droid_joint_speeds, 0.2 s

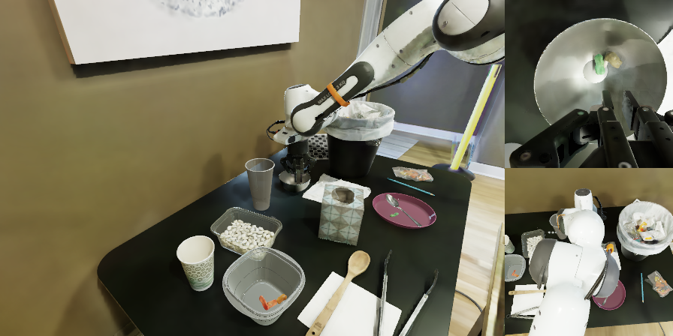R joints -24 55 19 -83 -24 131 -121, 689 -115 62, -5 -3 -100, -83 -56 6, 17. Camera 214 600 562, 63 -62 -47, -72 -70 -4

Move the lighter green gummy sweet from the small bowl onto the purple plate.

[0.01, 0.11, -0.02, 0.08, -0.01, 0.04, -0.02, 0.80]
